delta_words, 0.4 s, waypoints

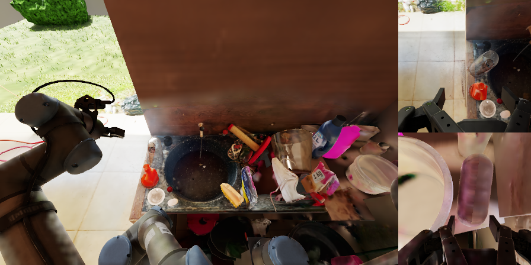R 1099 807 360, -1 89 46, 100 0 2, 56. L -360 491 411, -2 87 48, 100 2 0, 88. Camera 911, -1 75 66, 100 1 0

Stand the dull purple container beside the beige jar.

R down 13 away 6 tipaway 0 close 1
